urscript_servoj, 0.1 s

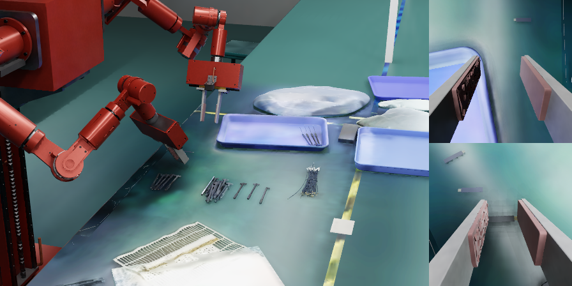R joints 140 -99 -134 -86 35 91 0, 351 47 28, 29 48 -83, 86 -52 -1, 27. L joints -134 -59 145 -115 -66 89 23, 380 230 82, -1 -41 -91, -100 1 0, 37. Camera 970 -1670 831, -27 88 -39, 96 29 0
servoj([2.4356, -1.7247, -2.3443, -1.5032, 0.6056, 1.5811, -0.0058]) # right
rq_move(183) # right
servoj([-2.3370, -1.0339, 2.5362, -2.0129, -1.1519, 1.5452, 0.4008]) # left
rq_move(154) # left

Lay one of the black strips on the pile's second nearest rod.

servoj([2.4643, -1.6860, -2.3018, -1.5037, 0.6260, 1.6009, -0.0051]) # right
rq_move(255) # right
